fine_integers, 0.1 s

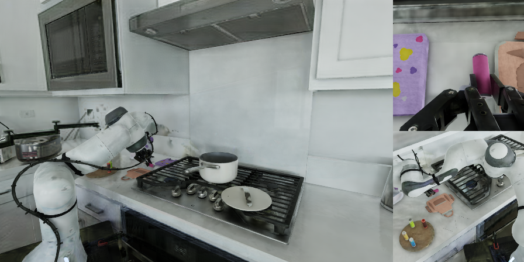R 412 -482 38, -53 -34 -77, -43 90 -10, 20. Camera -811 -56 465, 82 -54 -17, -55 -84 -1
41210,-48167,3839,5070,-24286,3169,1993

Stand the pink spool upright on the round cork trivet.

41994,-44297,5647,3458,-25801,3816,0
